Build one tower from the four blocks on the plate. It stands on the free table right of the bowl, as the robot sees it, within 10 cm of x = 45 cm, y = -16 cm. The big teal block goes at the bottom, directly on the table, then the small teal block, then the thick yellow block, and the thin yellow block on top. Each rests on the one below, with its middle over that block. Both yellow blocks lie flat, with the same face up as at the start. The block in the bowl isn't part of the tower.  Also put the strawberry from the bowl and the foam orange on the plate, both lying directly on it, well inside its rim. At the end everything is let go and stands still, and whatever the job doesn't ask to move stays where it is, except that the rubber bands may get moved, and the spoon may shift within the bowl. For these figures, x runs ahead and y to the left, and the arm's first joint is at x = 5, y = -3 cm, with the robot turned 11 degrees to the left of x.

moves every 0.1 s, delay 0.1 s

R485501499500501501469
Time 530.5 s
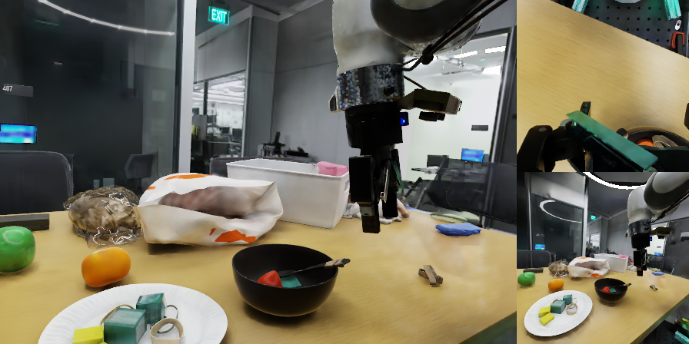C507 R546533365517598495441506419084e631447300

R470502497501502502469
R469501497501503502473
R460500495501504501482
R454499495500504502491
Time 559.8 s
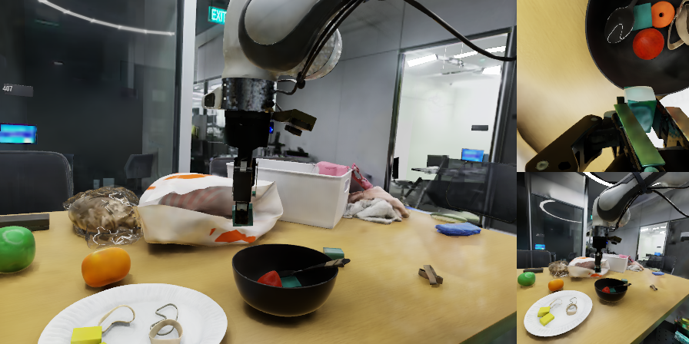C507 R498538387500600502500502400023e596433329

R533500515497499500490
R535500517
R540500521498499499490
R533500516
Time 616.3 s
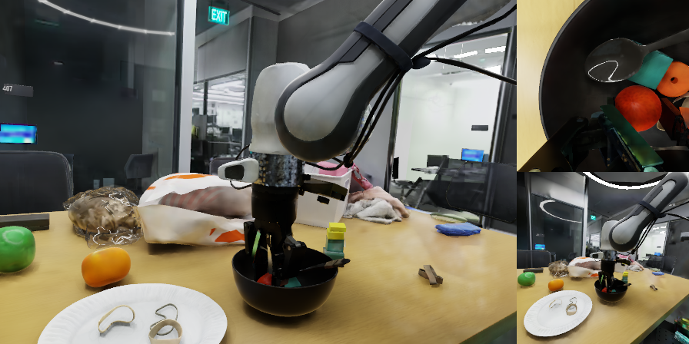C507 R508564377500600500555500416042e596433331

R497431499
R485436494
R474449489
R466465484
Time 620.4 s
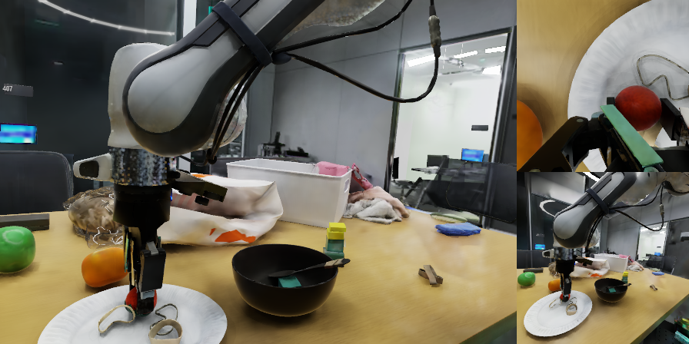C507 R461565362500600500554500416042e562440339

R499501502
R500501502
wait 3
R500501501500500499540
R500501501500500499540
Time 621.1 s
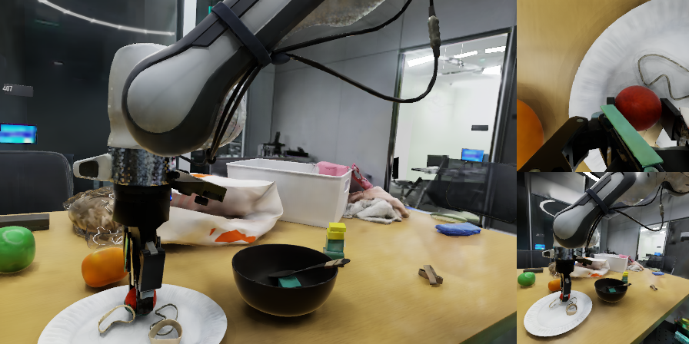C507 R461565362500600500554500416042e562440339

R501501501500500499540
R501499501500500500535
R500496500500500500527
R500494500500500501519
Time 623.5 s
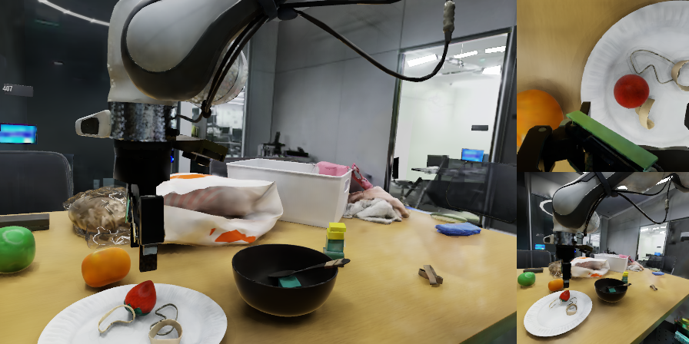C507 R461550364500600501545501411084e568438337

R479486517498525500500
R476491520498525500500
R472497522498526500500
R470502522498526500500
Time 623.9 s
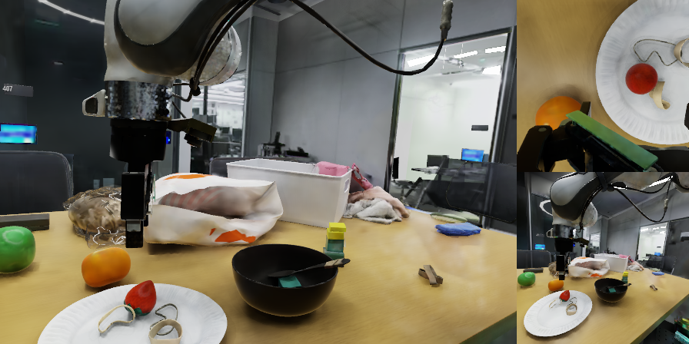C507 R457543368500600502519502402084e566438338

R469505522498526500500
R468506522498526500500
R468506523498525500500
R468507523498525500500
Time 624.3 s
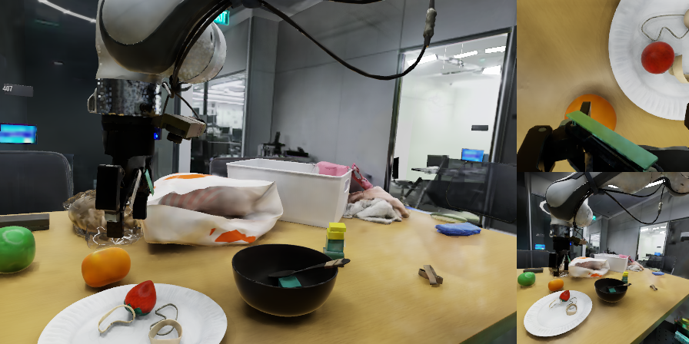C507 R452543373500600502497502400084e562441340

R469507522498525499500
R474507516498519499500
R475508514497517500500
R477508513497516500500
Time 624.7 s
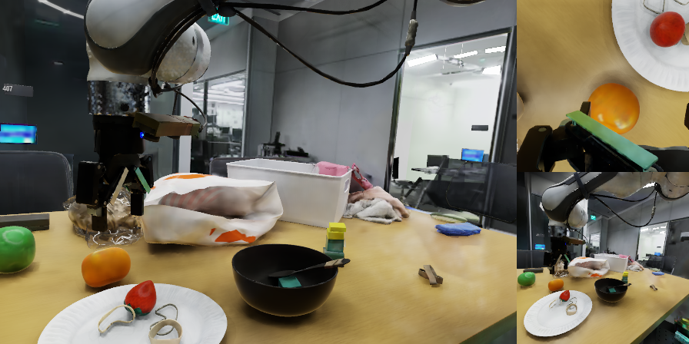C507 R446543379500600502475502403084e556444342

R478508512497515500500
R481508510498512500500
R483510508498511500500
R484511506498511500500
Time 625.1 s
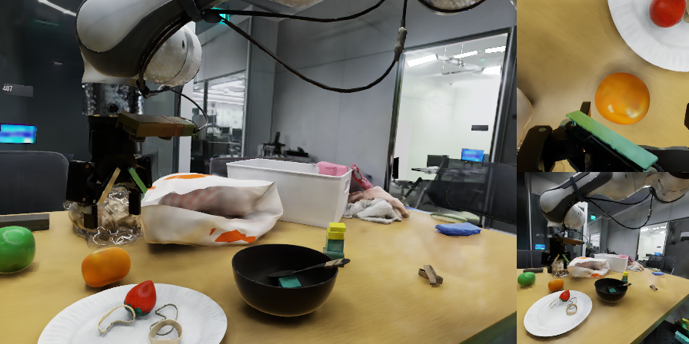C507 R442544382500600502461502408084e552446344

R485512506497511500500
R485513506497511500500
R486513505498511500500
R487511504498508500500
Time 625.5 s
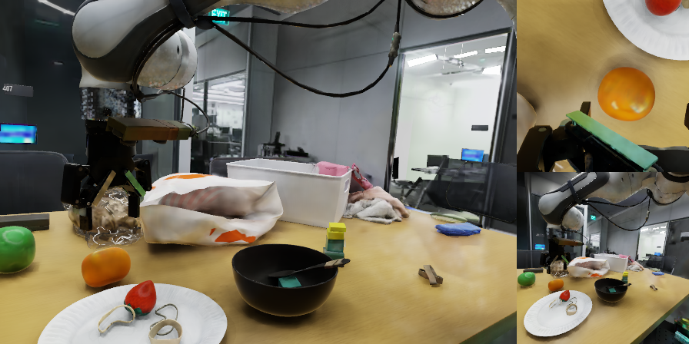C507 R441545384501600502452502412084e550448345

R489509502498505500500
R490507501498503500500
R491506500
R491506500
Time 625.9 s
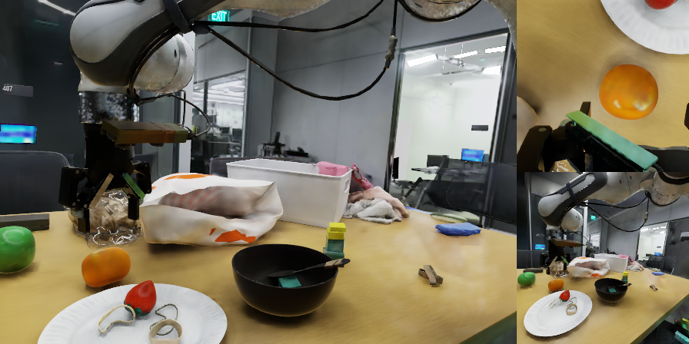C507 R440546384501600502449502414084e549449345

R491507500
R492506500
R494505501
R497503501
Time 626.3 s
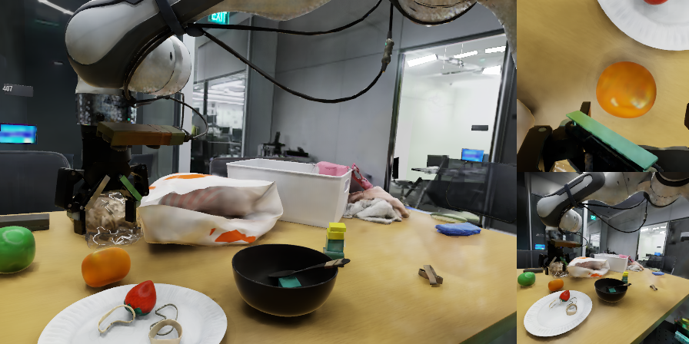C507 R439547384501600500448501415084e548450345

hold
hold
R501498499
R501498499
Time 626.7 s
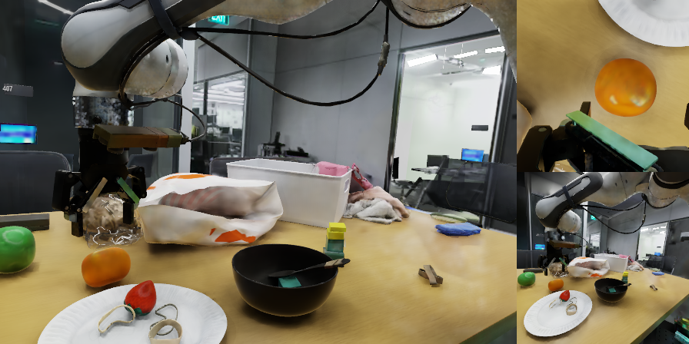C507 R438548385501600500447500415084e547451346

R502499499
R502499499
R502499500
R502499500
R502499500
R502499500
R502499500
R502499500
R502499500
R502499500
R502500500
hold
R502501499
R502501499
R502513501
R502525503
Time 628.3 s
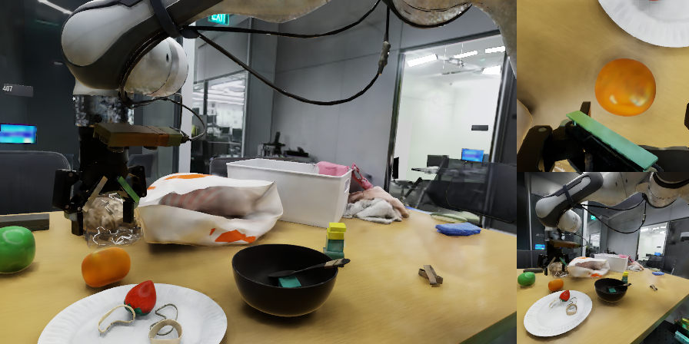C507 R438548384501600500448501415084e547450345

R500524503
R497527504
R493528504
R492523504500500503500
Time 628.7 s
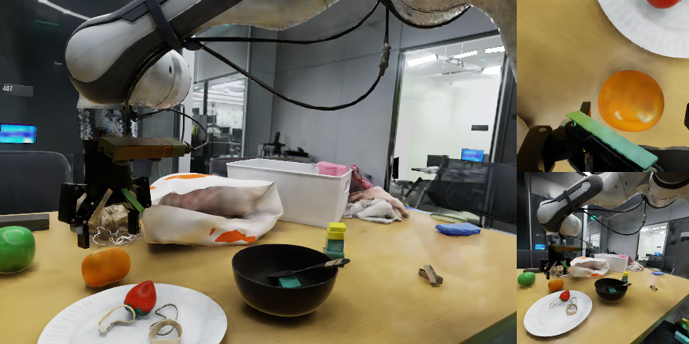C507 R440553384503600499448501415084e546451346

R491522504500500503500
R491521505500500503500
R491521504
R490520504
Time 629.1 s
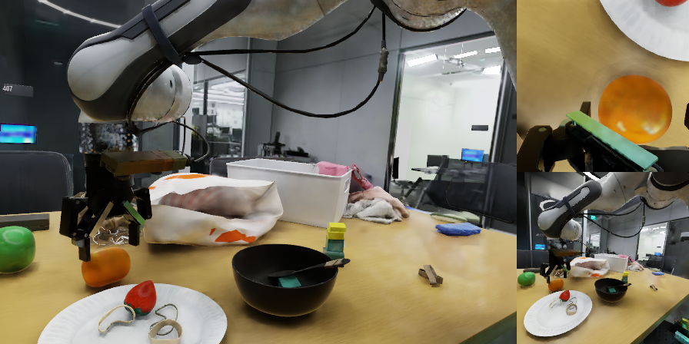C507 R441558384503600499448501415084e545452346

R490519503
R490515503
R490514503
R490514503
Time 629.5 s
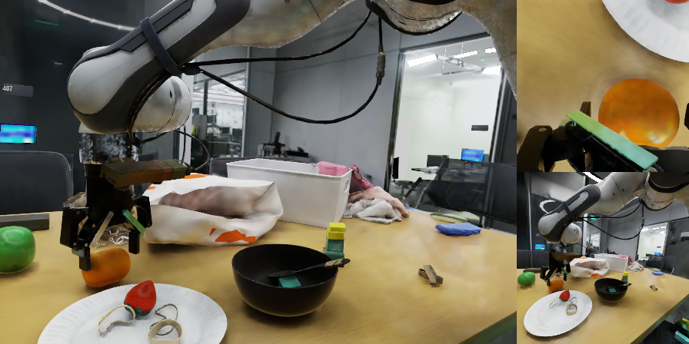C507 R441562384503600499448501415084e544453347

R490515503
R491515503
R491513503
R491510503
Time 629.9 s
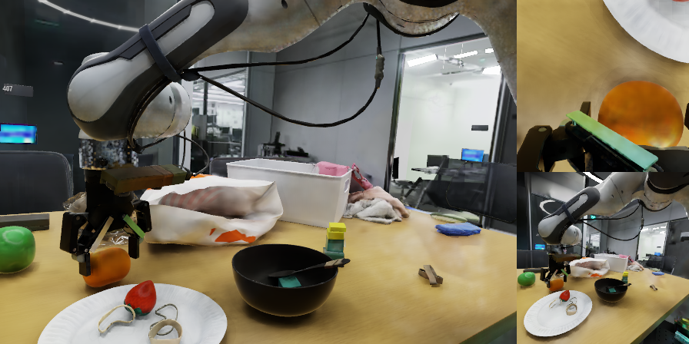C507 R441564384503600499448501415084e544453347

R490508503
R490507503
R492506503
R494504502
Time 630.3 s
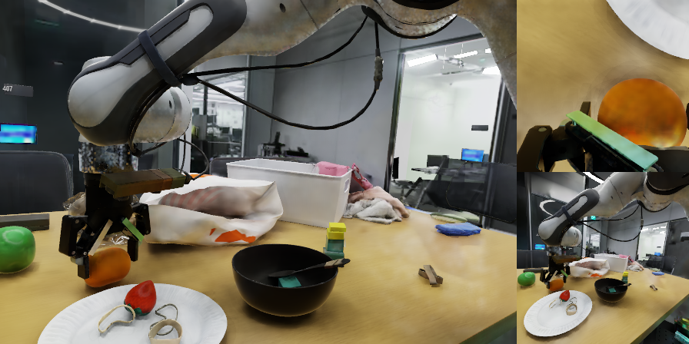C507 R439566385501600500448500415084e543454347

R495502500
R496500500
R497498499
R497498500
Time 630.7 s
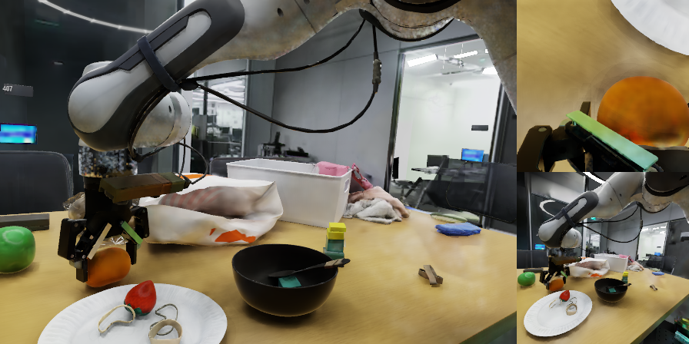C507 R439567385500600499448500415084e542454347

R498499500
hold
hold
hold
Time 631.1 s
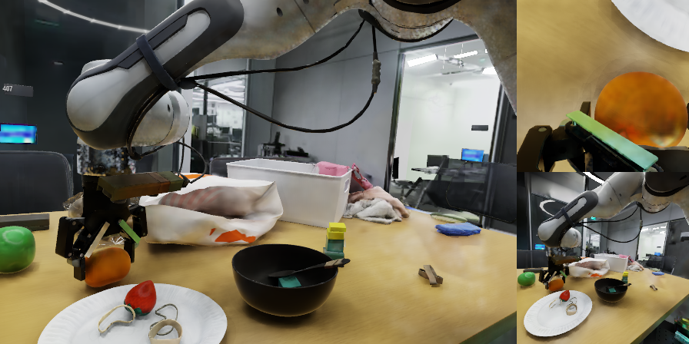C507 R438567385500600500448499415084e542455348

hold
hold
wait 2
R502499500500500499460
R502499500500500499460
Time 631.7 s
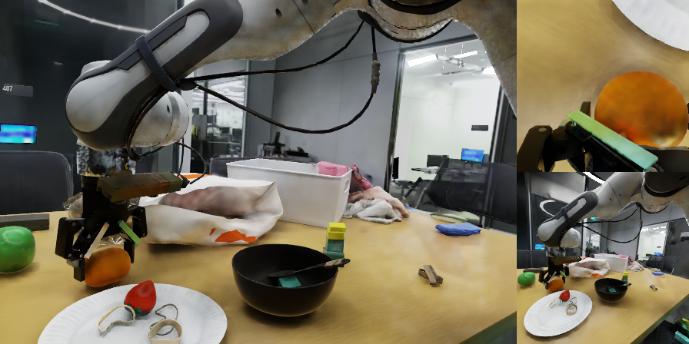C507 R438567385500600499448499415081e542455348

R502499500500500499460
R501500500500500500460
R501500500501500500460
R501500500501500500460
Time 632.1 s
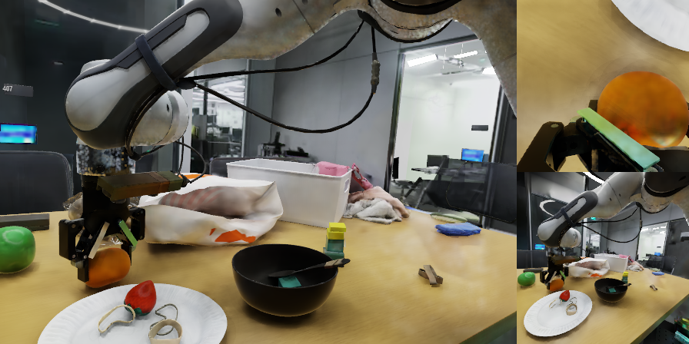C507 R438566385500600499448500415072e542455348

R501500500501500500460
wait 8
R501485500
R502470500
R504456496500504500490
R507447492500509499490
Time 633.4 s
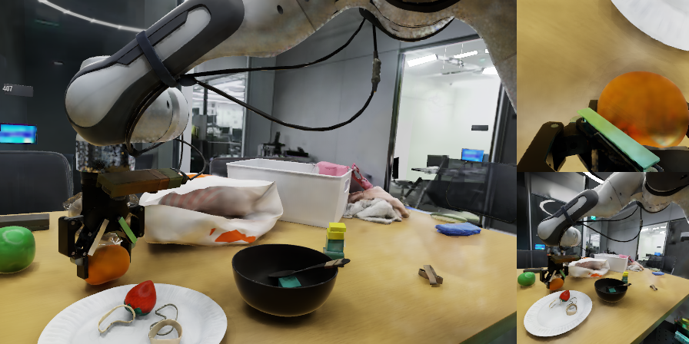C507 R438562385500600500448500415072e544453347

R511448484500516499490
R514453477500520499490
R518464470500523499490
R523474466500525499490
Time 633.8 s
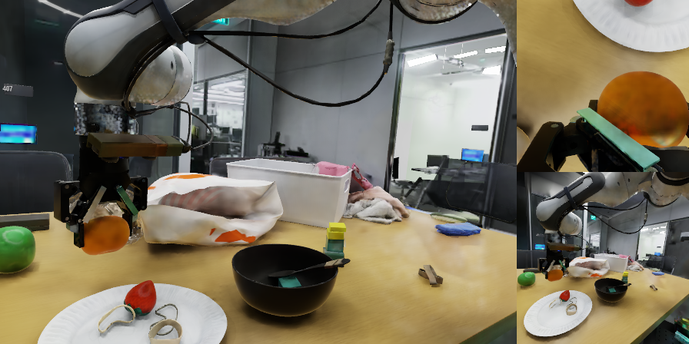C507 R439548379500600500434500425072e550448344

R528482463500525499490
R531487462500526499490
R532491462500526499490
R532493462500526500490
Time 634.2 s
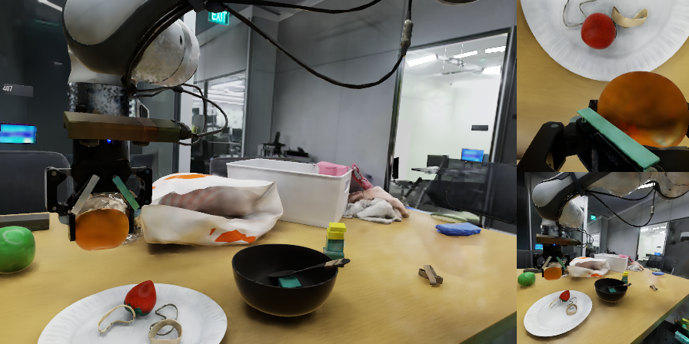C507 R444545369500600499419500441072e555444340

R531497462501526500490
R529499462501526501490
R527503463501526502490
R526507463501525502490
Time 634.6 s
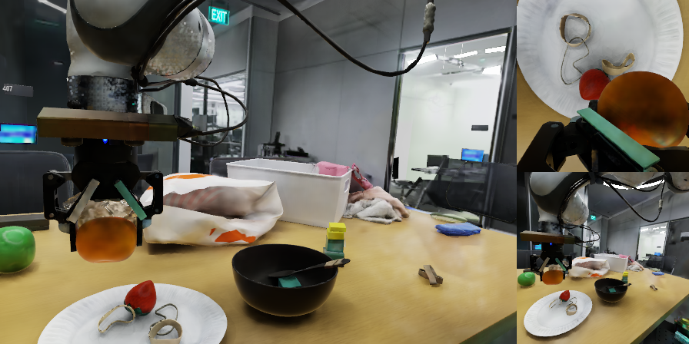C507 R453545355502600499405502468072e563439335

R524513466501525502490
R523518468501526502490
R519526475501525502490
R514528481501523502490
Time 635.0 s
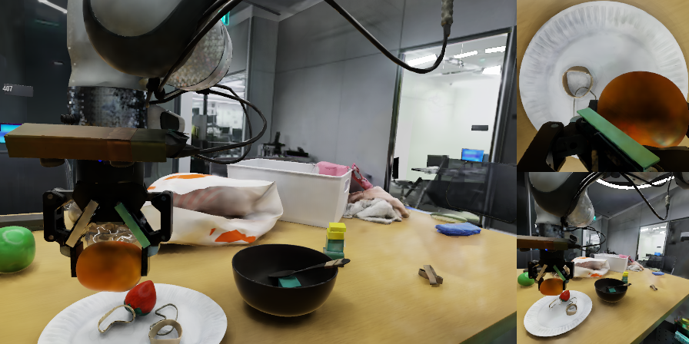C507 R459551345502600499400502492072e567438333

R510523489501517502490
R505521495501511502490
R501518498501506502490
R498517500500503502490
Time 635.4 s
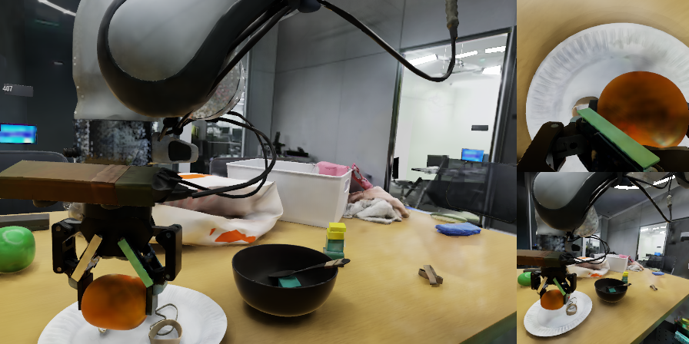C507 R462558342502600500400502506072e567437332

R497516500
R496512500
R495510500
R495509500
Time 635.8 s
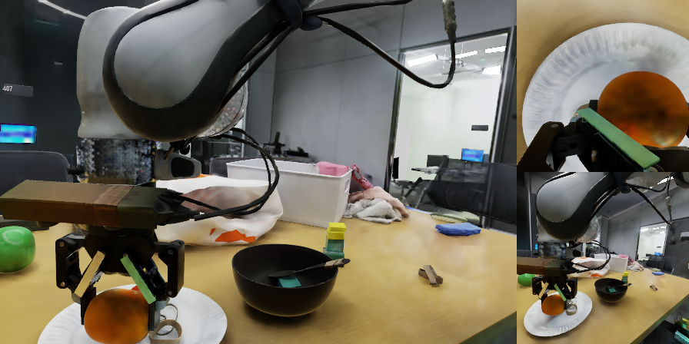C507 R463562342502600500400502506072e566438333

R495508500
R495509500
R495510500
R495509500
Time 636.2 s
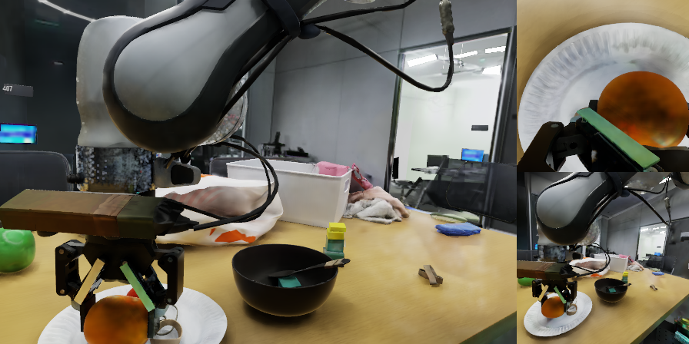C507 R463564342502600500400502506072e565438333

R496507500
R496504501
R495502501
R495501501
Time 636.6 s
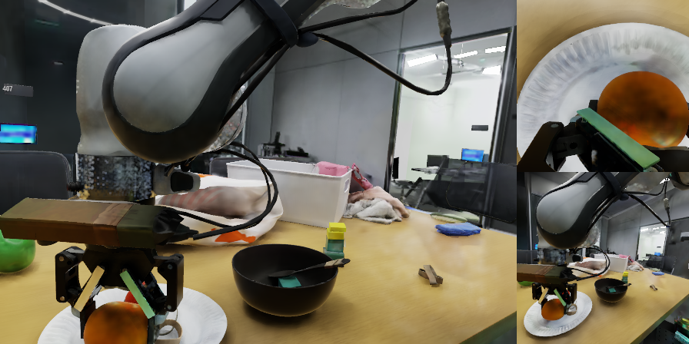C507 R463565342502600500400502506072e564439333

R495501501
R495501501
R496501501
R498501500
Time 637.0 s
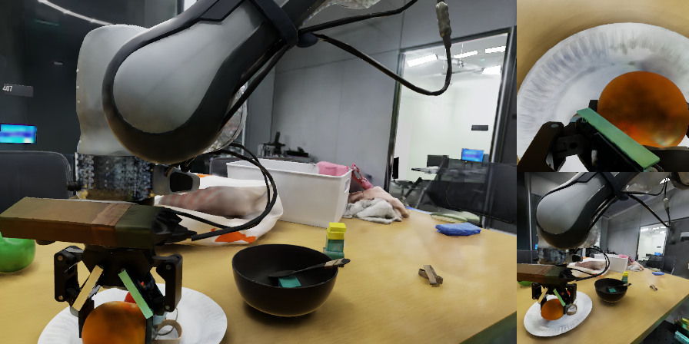C507 R462566342501600500400501507072e564439333

hold
hold
hold
hold
R500500500500500500514
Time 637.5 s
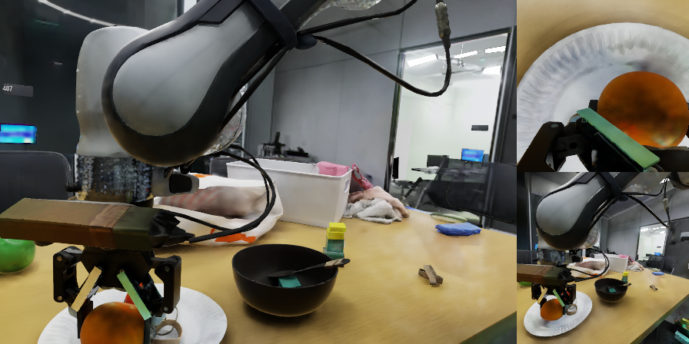C507 R462566342500600500400500507072e564439333

R500500500500500500512
R500500500500500500512
R500500500500500500506
hold
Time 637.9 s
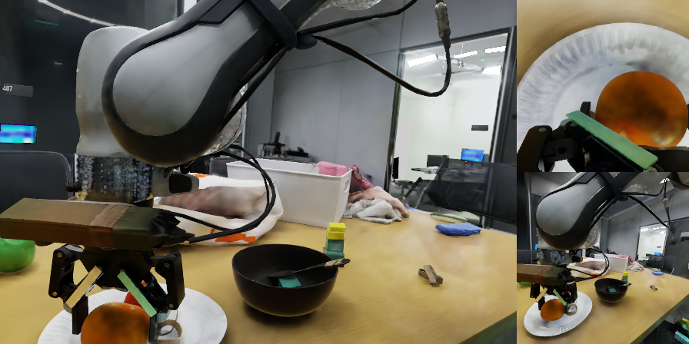C507 R462566342500600500400500507084e564439333

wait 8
R500495500
R500490500
R500481500
R500471500
R501455500
R504442500
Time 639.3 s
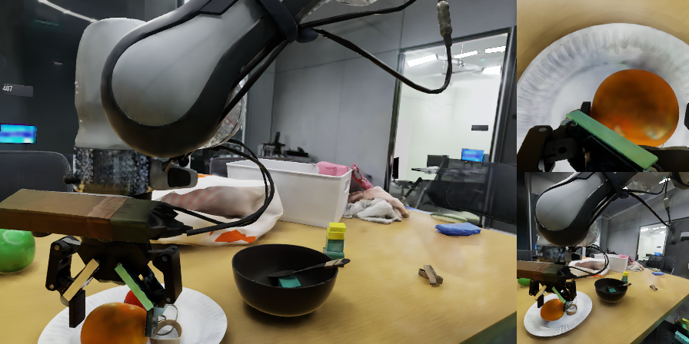C507 R460561342499600500400499507084e566438333

R505439500
R506443500
R507461499
R507478499
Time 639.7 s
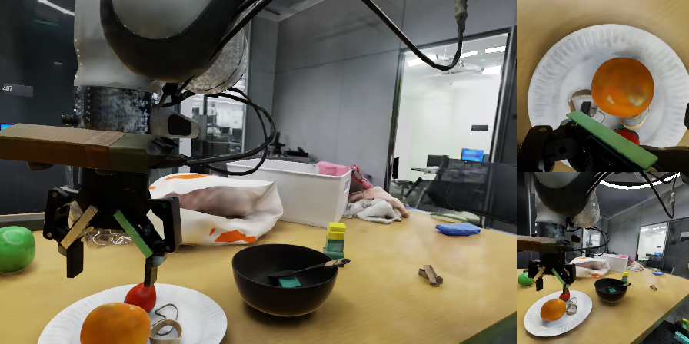C507 R460546342498600500400498507084e572436332

R506490499
R506496499
R505496499
R503496499
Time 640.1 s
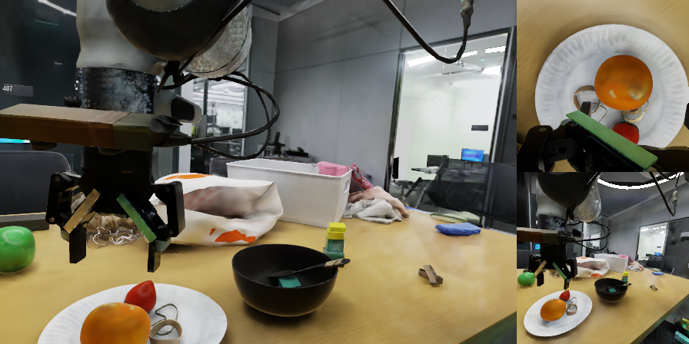C507 R461544342499600500400499507084e574435332

R501496499
R500497499
hold
hold
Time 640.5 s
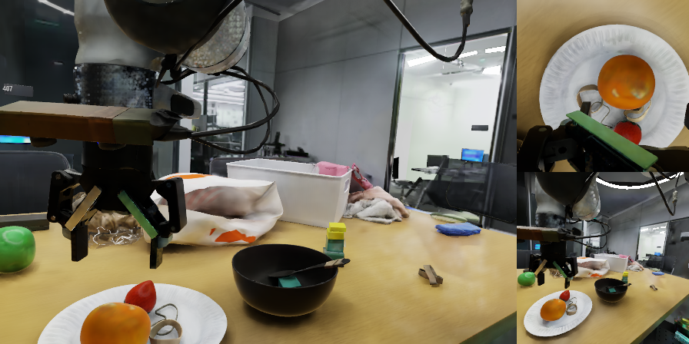C507 R461543342500600500400500507084e574435332

hold
hold
hold
hold
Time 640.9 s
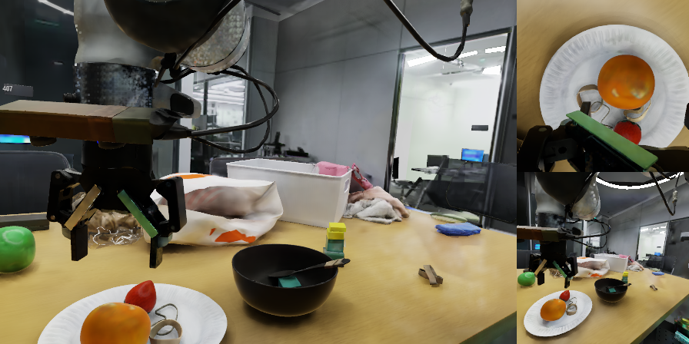C507 R461543342500600500400500507084e574435332

hold
hold
hold
hold
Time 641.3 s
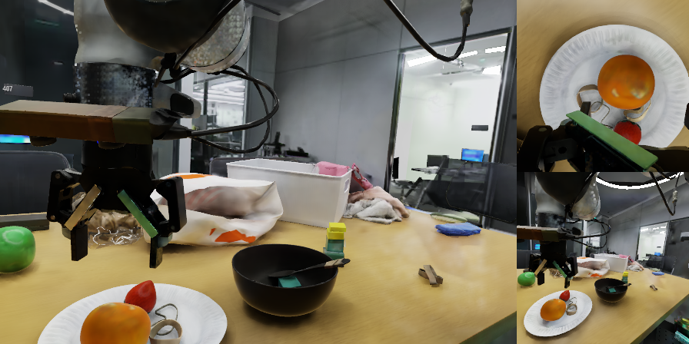C507 R461543342500600500400500507084e574435332

hold
hold
hold
hold
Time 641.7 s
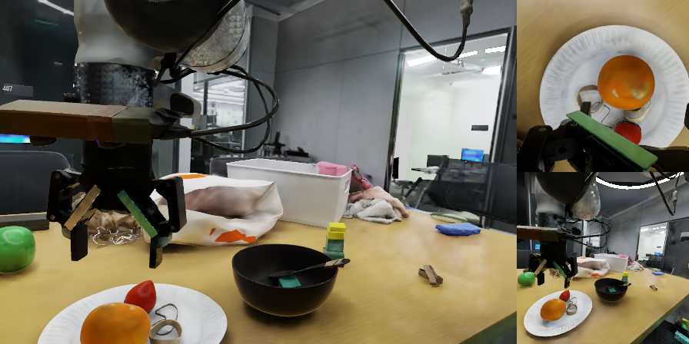C507 R461543342500600500400500507084e574435332

done
